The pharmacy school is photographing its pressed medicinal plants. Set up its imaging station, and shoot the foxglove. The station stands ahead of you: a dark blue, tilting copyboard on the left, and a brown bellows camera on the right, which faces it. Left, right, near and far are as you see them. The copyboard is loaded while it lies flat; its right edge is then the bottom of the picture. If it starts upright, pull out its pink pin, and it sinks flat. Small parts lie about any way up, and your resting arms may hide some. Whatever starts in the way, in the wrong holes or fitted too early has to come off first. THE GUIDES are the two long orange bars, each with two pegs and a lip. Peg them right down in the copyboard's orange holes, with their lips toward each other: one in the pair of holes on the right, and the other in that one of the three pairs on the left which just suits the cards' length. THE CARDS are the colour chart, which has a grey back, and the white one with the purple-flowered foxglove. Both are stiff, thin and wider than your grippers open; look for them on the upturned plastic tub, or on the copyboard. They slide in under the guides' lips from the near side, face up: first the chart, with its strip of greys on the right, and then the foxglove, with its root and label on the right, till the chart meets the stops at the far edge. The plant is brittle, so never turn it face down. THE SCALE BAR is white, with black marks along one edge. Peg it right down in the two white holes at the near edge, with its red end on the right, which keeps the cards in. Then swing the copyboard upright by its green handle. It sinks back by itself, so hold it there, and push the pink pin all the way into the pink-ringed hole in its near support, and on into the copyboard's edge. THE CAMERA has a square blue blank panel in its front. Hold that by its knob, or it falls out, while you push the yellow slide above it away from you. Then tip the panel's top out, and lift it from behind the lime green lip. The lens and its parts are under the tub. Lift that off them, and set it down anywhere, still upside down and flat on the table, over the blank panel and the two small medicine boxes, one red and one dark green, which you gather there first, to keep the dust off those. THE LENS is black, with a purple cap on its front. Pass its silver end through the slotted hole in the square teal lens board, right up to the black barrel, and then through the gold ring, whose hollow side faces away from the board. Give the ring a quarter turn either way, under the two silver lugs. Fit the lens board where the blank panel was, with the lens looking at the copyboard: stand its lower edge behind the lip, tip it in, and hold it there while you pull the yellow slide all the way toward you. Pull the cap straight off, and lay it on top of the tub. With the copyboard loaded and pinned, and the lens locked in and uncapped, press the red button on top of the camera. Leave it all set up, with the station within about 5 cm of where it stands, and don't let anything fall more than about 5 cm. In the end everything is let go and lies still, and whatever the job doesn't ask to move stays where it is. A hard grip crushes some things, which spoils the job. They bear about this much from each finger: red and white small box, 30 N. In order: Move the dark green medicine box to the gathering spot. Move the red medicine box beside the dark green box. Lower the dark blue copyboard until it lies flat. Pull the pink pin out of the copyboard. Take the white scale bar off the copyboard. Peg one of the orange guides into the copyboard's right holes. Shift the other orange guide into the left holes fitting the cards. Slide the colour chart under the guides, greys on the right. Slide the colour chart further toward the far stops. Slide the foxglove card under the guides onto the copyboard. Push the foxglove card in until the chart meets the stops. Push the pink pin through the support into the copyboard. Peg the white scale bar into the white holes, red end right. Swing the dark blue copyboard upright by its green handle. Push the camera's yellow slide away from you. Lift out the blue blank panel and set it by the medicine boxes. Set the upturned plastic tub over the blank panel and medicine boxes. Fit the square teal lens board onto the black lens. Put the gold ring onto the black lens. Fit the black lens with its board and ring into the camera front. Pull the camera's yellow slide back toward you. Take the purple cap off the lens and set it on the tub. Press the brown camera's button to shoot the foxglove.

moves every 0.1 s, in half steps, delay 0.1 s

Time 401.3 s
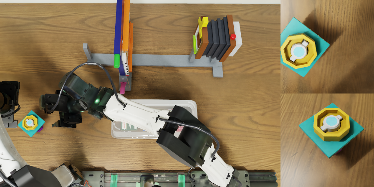C571 R429688298419557487484500599073 L403674301483597518501482598080

L504436525513526516500
L504440525513524516500
R485508497502502499500 L507432526517528518500
R468514495 L511430526518532522500
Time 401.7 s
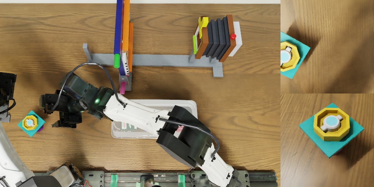C571 R429688298419557487484500599073 L402663305477593528513474596080

R470514495 L510448519516526517500
R465534494498506496500 L512448523517528518500
R461552496494508494500 L514444526519532519500
R452558496494510494500 L519436531524538524500
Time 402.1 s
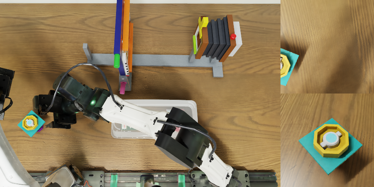C571 R424685297417554488484497599073 L403654307471588538526469591080

R451558492496508493500 L524434528527540524500
R451554492496510493500 L528440523527542524500
R452550494496510493500 L531450520525542525500
R470548498496510493500 L534462516524542524500
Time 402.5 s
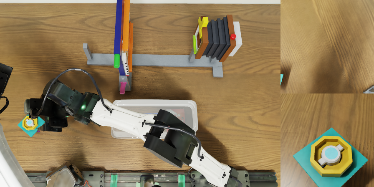C571 R416689296416554490486497599073 L404642310465575556545461581080

R487544500495508491500 L538478512518542522500
R497540504495506491500 L538486512518544520500
R497536504496506493500 L537486514517544523500
R499540503496504493500 L537486514518544522500
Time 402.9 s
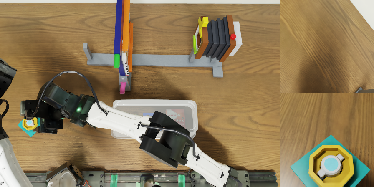C571 R413690295416554491488497599073 L408633312466560572564459565080

R499540503495504491500 L535486515518542522500
R498536501496504493500 L528500514510534515500
R500522500 L520516521504524507500
R499506498 L512528527498518501500
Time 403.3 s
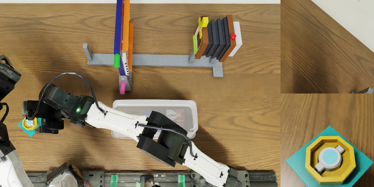C571 R413695296418557492489499599073 L411628313471548583578461550080

L506534528496512497500
L504534529496510497500
L507534530496510497500
L507536530495510496500
